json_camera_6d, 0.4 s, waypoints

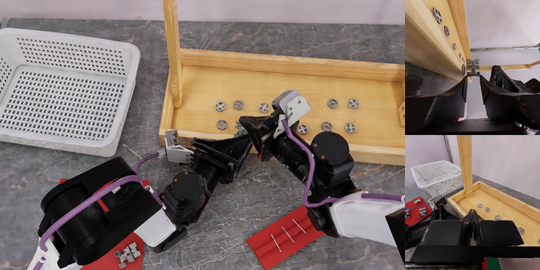R 84 -29 814, -65 -66 38, 76 -57 30, 0. L 86 15 859, 46 -77 44, 1 -49 -87, 31. Camera 841, 0 -47 -88
{"right": {"position": [0.084, -0.029, 0.814], "rotation": [-0.019, -0.487, -0.873, 0.760, -0.574, 0.304], "gripper": 0.000}, "left": {"position": [0.086, 0.015, 0.859], "rotation": [-0.886, -0.408, 0.220, 0.009, -0.490, -0.871], "gripper": 0.031}}

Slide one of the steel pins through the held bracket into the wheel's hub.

{"right": {"position": [0.083, -0.028, 0.816], "rotation": [-0.015, -0.480, -0.877, 0.757, -0.578, 0.304], "gripper": 0.000}, "left": {"position": [0.085, 0.015, 0.859], "rotation": [-0.880, -0.416, 0.231, 0.003, -0.491, -0.871], "gripper": 0.000}}
